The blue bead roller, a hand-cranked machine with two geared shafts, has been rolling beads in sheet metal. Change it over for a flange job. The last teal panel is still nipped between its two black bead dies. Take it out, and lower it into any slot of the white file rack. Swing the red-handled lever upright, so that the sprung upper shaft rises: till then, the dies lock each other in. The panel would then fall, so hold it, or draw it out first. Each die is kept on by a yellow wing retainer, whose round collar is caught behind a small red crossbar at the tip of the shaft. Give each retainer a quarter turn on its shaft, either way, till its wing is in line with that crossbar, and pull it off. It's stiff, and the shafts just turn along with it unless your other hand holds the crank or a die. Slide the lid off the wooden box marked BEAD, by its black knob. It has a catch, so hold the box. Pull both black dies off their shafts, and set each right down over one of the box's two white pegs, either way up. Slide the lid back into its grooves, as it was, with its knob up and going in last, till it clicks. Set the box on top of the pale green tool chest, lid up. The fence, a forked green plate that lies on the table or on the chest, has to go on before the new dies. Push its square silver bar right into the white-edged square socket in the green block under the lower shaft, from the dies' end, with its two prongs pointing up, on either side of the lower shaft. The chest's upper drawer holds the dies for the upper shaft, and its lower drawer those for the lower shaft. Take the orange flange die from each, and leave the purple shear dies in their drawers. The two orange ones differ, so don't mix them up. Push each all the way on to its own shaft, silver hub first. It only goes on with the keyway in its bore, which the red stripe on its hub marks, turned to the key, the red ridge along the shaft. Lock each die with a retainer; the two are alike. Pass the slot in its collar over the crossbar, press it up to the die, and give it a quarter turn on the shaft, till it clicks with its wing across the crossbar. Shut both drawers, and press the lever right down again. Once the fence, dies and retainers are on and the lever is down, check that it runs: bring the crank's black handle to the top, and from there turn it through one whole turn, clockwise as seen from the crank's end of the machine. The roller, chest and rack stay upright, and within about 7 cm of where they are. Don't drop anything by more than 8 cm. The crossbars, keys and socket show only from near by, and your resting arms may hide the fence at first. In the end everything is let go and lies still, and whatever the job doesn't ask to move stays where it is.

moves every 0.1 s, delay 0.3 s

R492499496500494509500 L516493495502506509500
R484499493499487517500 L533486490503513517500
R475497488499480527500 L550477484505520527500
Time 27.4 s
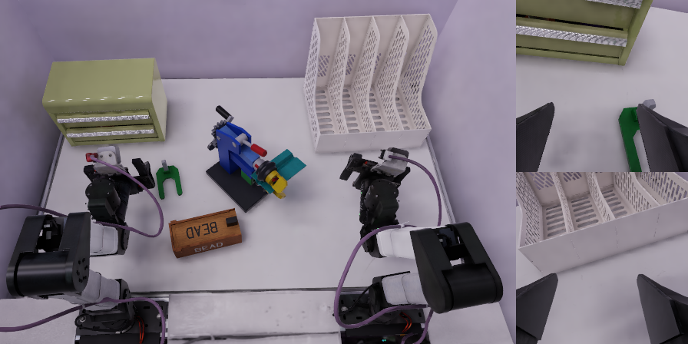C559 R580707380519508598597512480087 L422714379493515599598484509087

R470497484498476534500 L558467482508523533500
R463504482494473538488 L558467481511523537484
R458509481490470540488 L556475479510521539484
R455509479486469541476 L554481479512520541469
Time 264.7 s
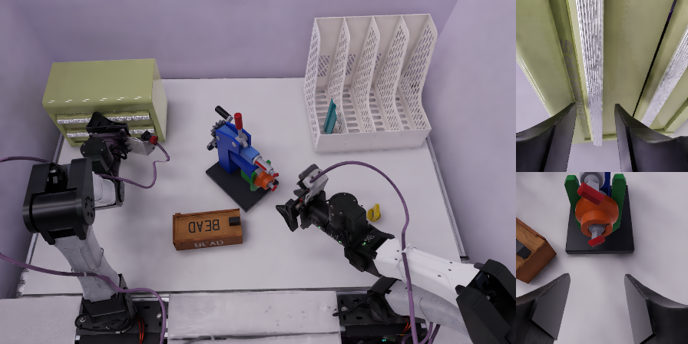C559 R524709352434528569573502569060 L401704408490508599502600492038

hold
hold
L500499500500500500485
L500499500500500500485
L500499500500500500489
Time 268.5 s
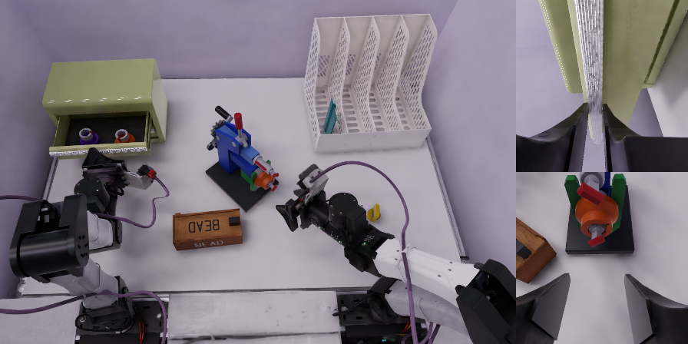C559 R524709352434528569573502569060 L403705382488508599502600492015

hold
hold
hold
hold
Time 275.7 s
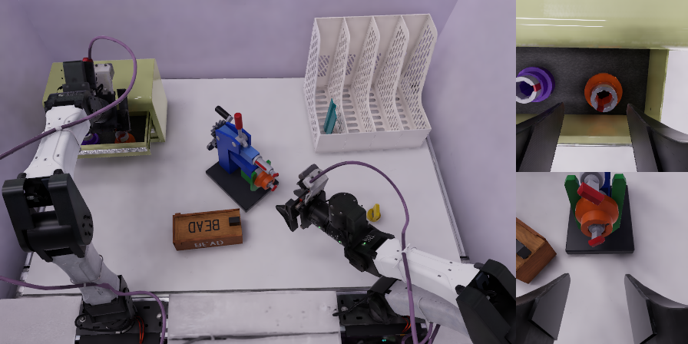C559 R524709352434528569573502569060 L413698398494580560599498511066

L500497502
L500497502
L500496502
L500496502
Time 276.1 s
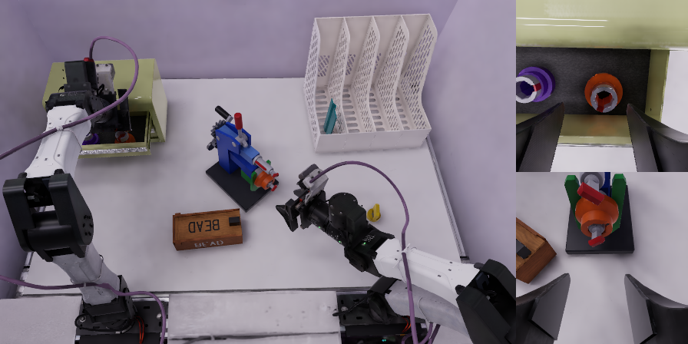C559 R524709352434528569573502569060 L413698398494580560599499512066

L500497501
hold
hold
hold
L504500498
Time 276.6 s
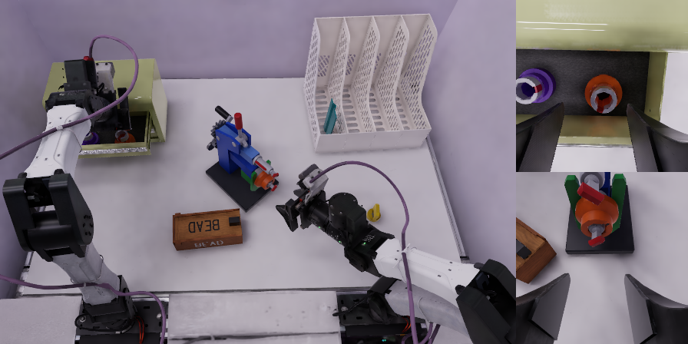C559 R524709352434528569573502569060 L413698398493579560599499512066

L507500497
L508500497
L506500496
L503501496
L500501496
L500501495
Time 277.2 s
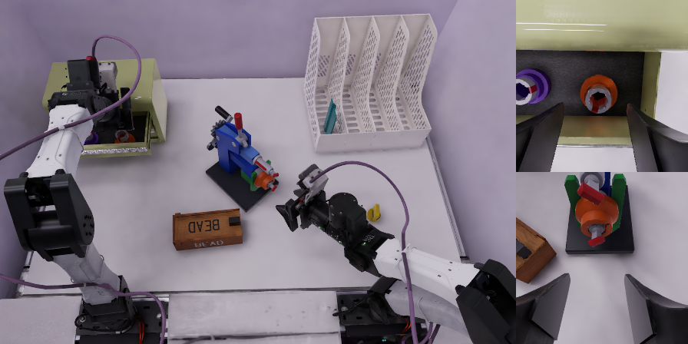C559 R524709352434528569573502569060 L415698398494579561599499511066

L500501495
L500501495
L500501495
L500500495
L500498497
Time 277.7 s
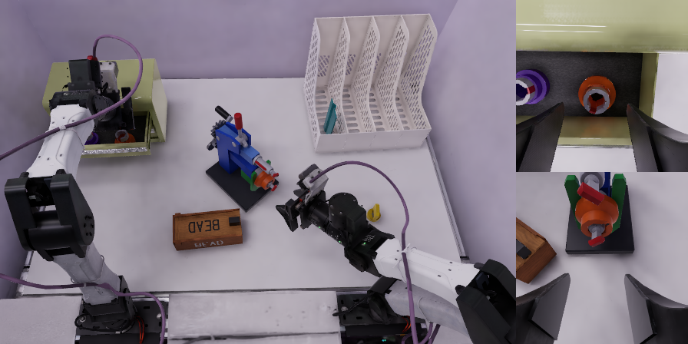C559 R524709352434528569573502569060 L415698399494579561599499511066

L500496498
L500496499
hold
hold
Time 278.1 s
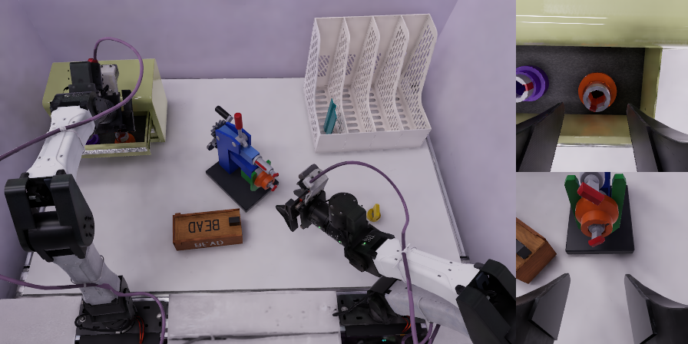C559 R524709352434528569573502569060 L415699397494580560599499511066

hold
hold
hold
hold
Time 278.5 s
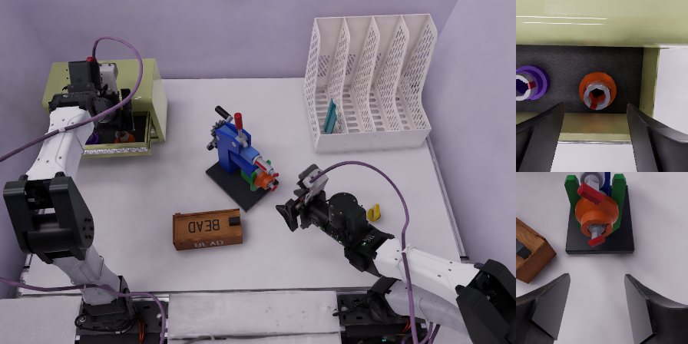C559 R524709352434528569573502569060 L415697397493579561599499511066

hold
L500508501498500500500
L500514501496500500500
L500521502496500500500
L500527502495500499500
L500527502495500499500
L500523502496500499500
L500516503
L500511503
L500509503
L500509503
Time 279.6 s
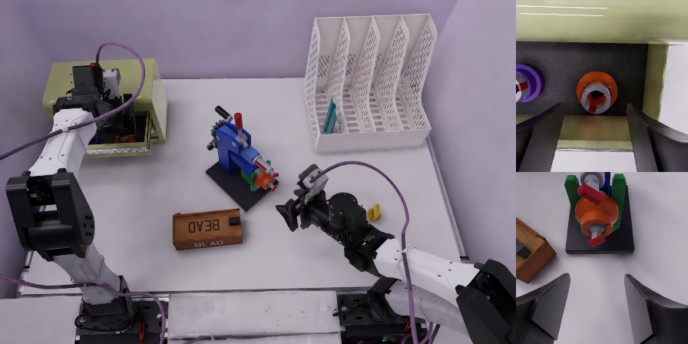C559 R524709352434528569573502569060 L415702397494581558599499511066

L500510502
L500509502
L500507501
L500503501
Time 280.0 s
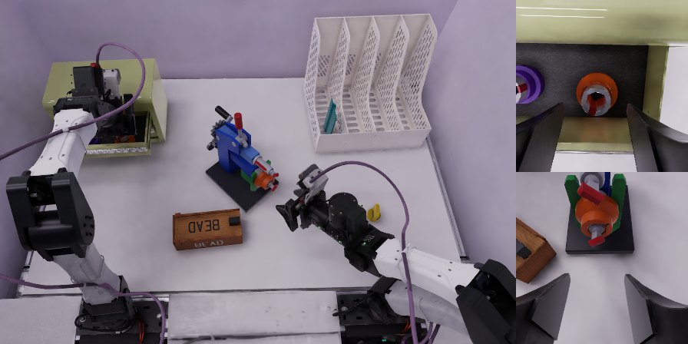C559 R524709352434528569573502569060 L415703397494581559599499511066

hold
hold
hold
L500499500501500500476
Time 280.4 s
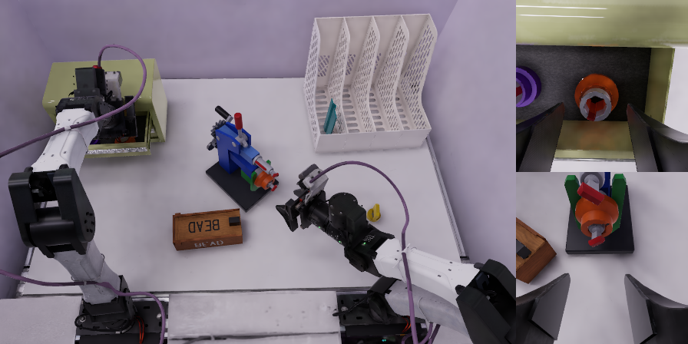C559 R524709352434528569573502569060 L415705398494582557599499512066

L500499500501500500476
L500499500501500501482
hold
hold
hold
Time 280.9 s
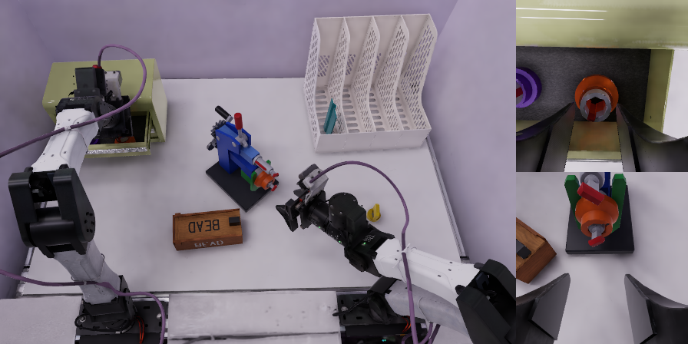C559 R524709352434528569573502569060 L415705398494581558599499512043

hold
L500498500500500500475
L500497500500500500475
L500497500500500500483
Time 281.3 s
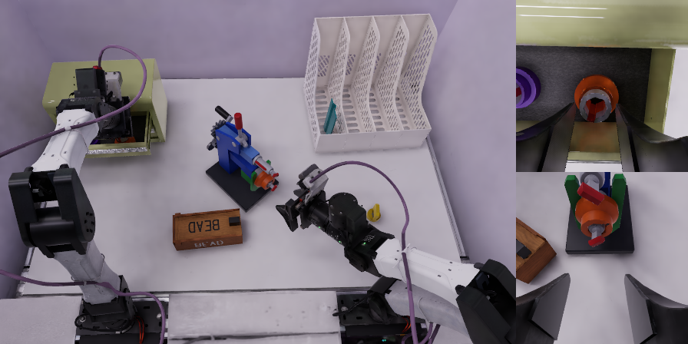C559 R524709352434528569573502569060 L415705398494582557599499512042

L500497500500500500487
L500497500500500500487
L500497500500500500487
L500497500
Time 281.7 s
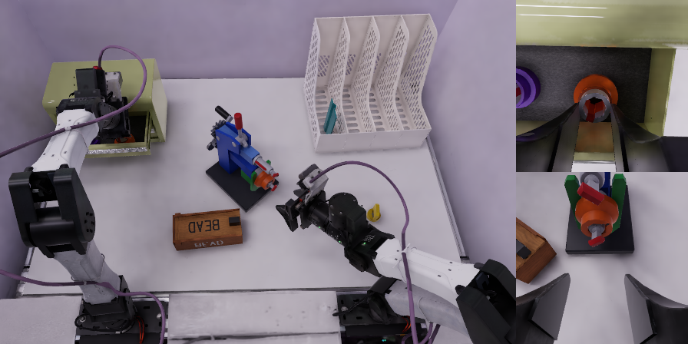C559 R524709352434528569573502569060 L415705398494582557599499512032

L500497500
L500497500
L499497500
L500497500
L500493500502500500490
L500489501504500501490
L500478499507500501490
L500467498510500501490
L500457497512500502490
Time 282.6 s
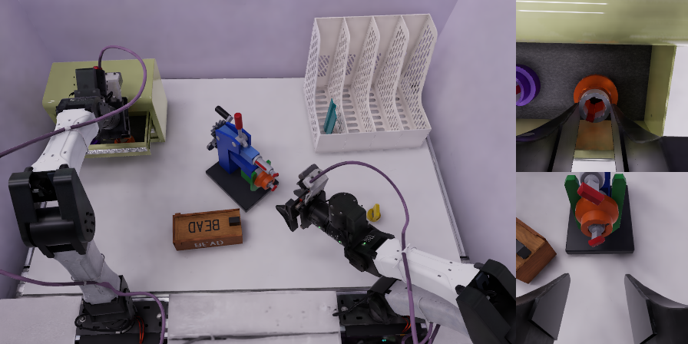C559 R524709352434528569573502569060 L415705397494582557599499512032

L500453496514500502490
L500458497513500501490
L500463497511500501490
L500474499508500501490
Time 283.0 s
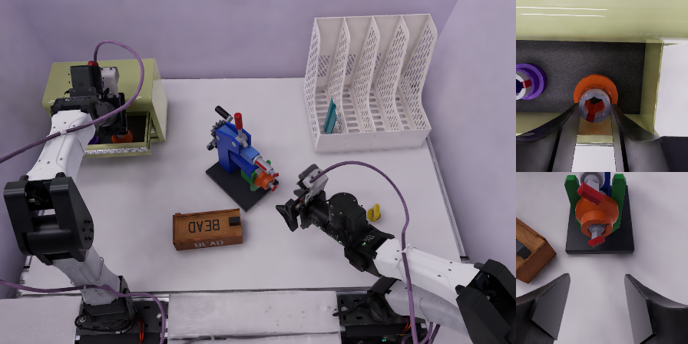C559 R524709352434528569573502569060 L415698396493578562599499512032

L500482500506500501490
L499487502505500501490
L499489503505500501490
L499489504505500501490
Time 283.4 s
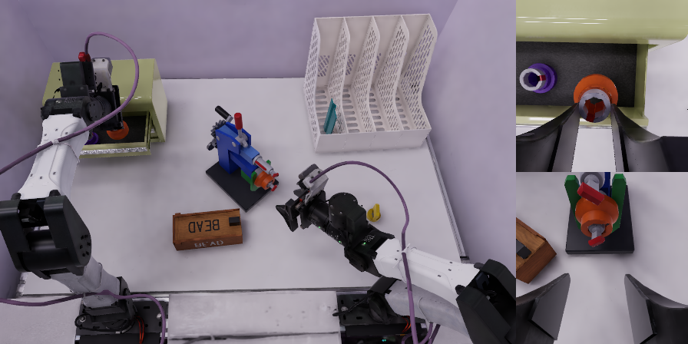C559 R524709352434528569573502569060 L415689395493573568599499512032

L499489504505500501490
L499489504505500501490
L499489504505500501490
L499489504505500501490
L499491504504500500490
L499495504503500500490
L499498504
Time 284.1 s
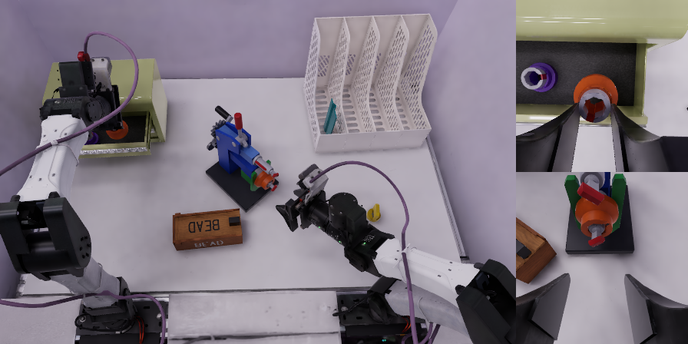C559 R524709352434528569573502569060 L415688394493572569599499512032

L500500503
hold
hold
hold
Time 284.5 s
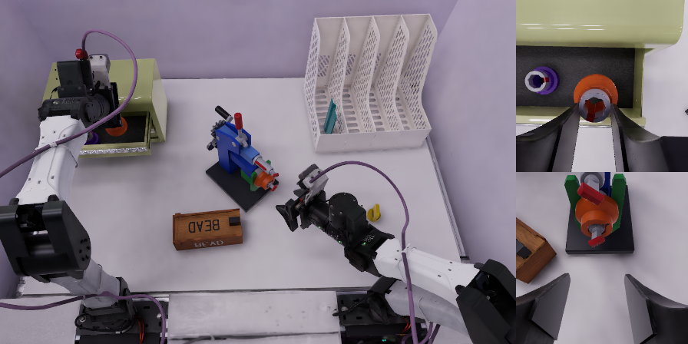C559 R524709352434528569573502569060 L415686395492570571599499512032

hold
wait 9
R499480497507494501526 L516489505497500490490
R498461494514489501526 L532477509495501479490
R489439493521483501519 L550464512492502467490
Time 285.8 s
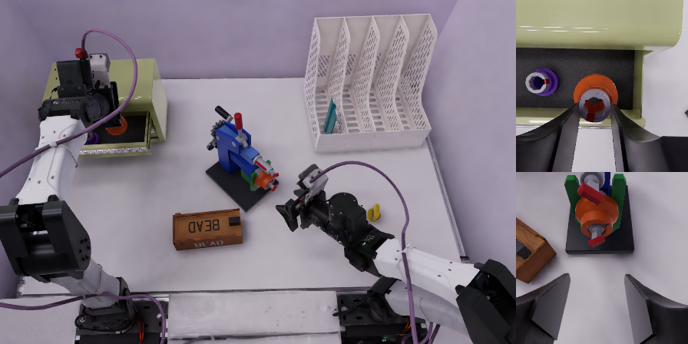C559 R524709352434528569573502569060 L415685395492570571599499512032

R480425494525480501500 L565463508489503458490
R465428497525478498500 L573477487481503454490
R457437500523478496500 L576489469474503453490
R450445504523478495500 L577501447467502454490
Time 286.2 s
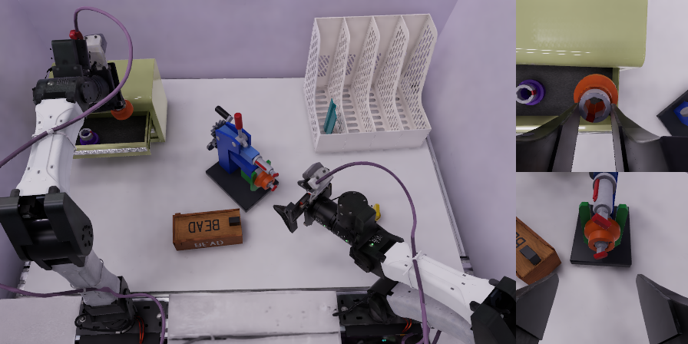C559 R522697351427517566567494574085 L421674402503568573598483512032

R446447505524477496500 L576504435464502455490
R448454507522481498500 L575502429463502456490
R451460508519484500500 L574498425464502456490
R462473505513489501500 L574490423466502457490
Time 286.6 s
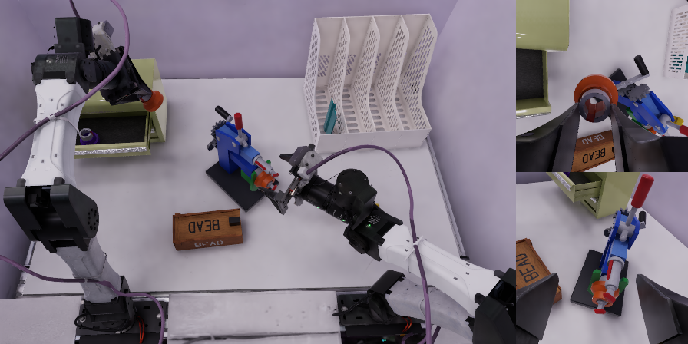C559 R510678354416506554551477583085 L440668398532571562584449515032

R473482503509493502500 L574481425469502457490
R485488499506496502500 L564478437474502462490
R491488497505498502500 L554479450479501467490
R494488497505498503500 L534483469485501476490
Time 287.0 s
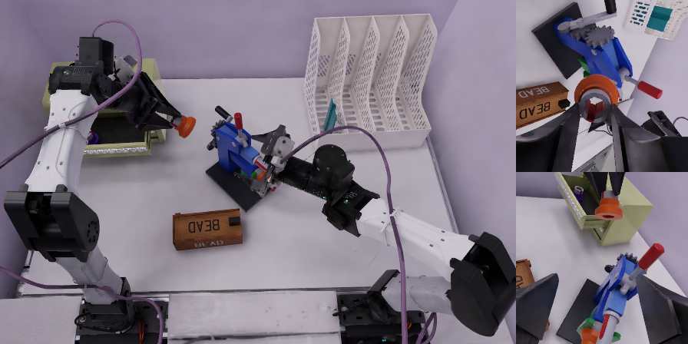C559 R497669358409501542539464585085 L460670381559571539561429535032

R496488498504499503500 L519488482490501484490
R497490499504499502500 L510490489494501490490
R497491499503499502500 L506495490495502493490
R497492498503499502500 L505497488495503494490
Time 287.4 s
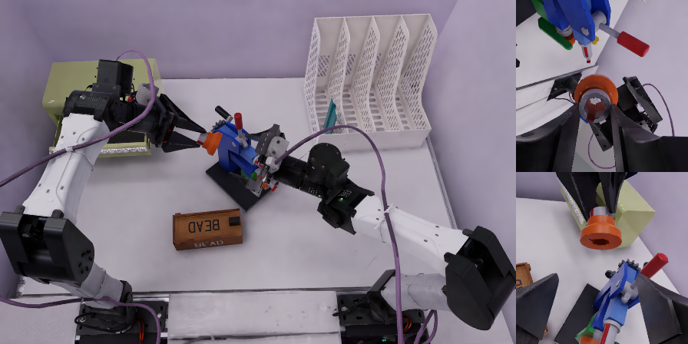C559 R495669357408500540537463585085 L475667368576559529542423548032

R497494499 L504498488495503494490
R498497499 L504498488496503495490
L503498490497502497490
L501497494
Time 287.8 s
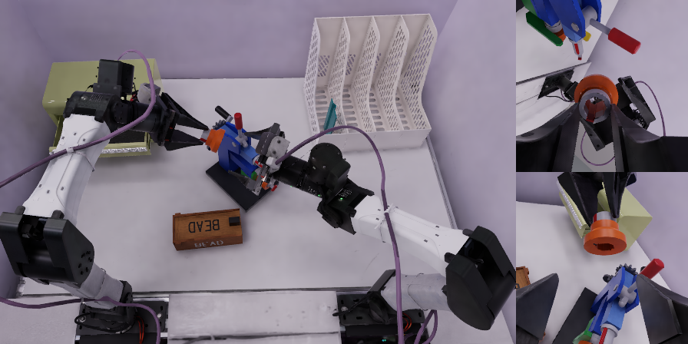C559 R494667357408498540537461584085 L476665368578556528538422549032

L500498497
L499501498
L499502499
L499502499
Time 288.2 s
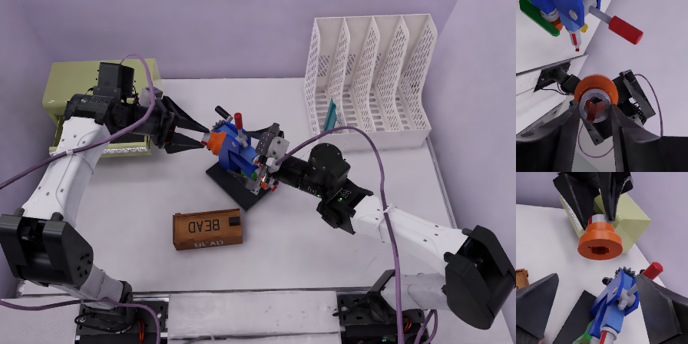C559 R494666357408497539537460584085 L477664366580554526536422550032

L500502500
hold
hold
L499501501
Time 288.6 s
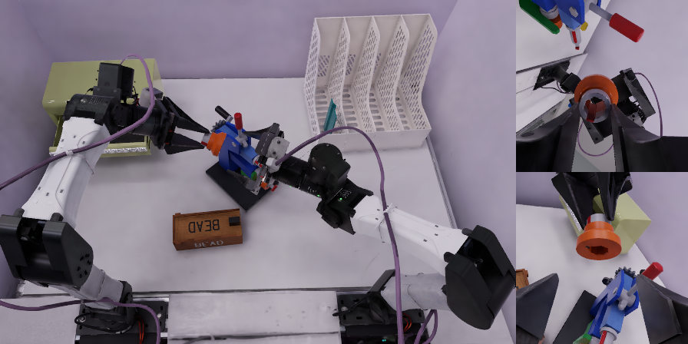C559 R494666357408497539537460584085 L477664366581554525536422551032

L499501501
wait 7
R494500503499500499500
R487500506
R480500509
R477504511498501497500
R480504512498502497500
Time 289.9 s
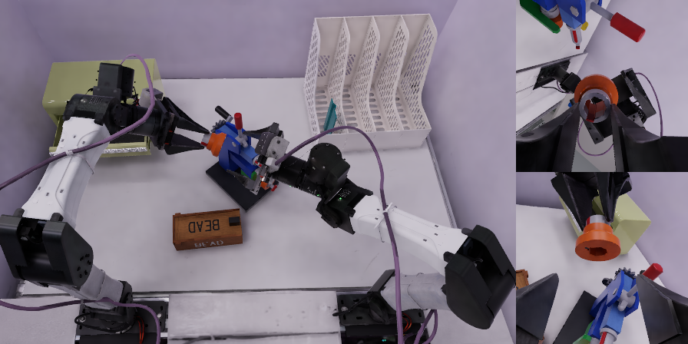C559 R493665357408496539537460584085 L477664365581554525536422551032

R483502512498502498500
R492503509498502498500
R497505506498502498500
R501506503498502498500
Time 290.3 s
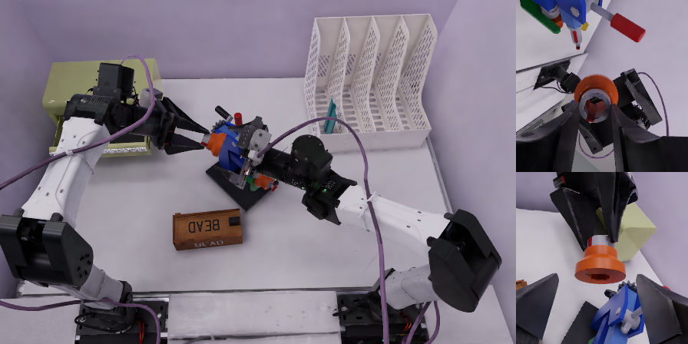C559 R485665360407497537535461585085 L477664365580554525536422551032

R502505502499502498500
R502505502499502498500
R502505502
R502504501
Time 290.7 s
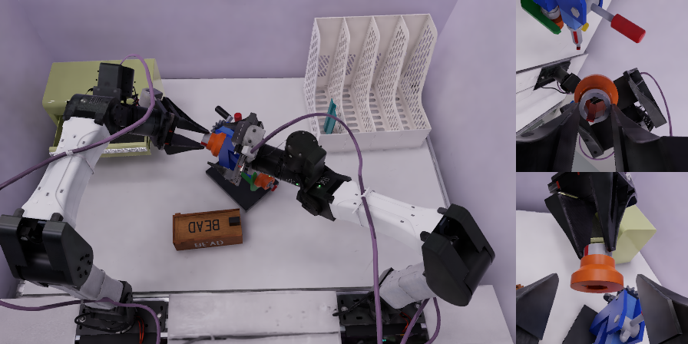C559 R483664361407498538535461585085 L477665366580554525536422551032

R501503501
hold
hold
hold
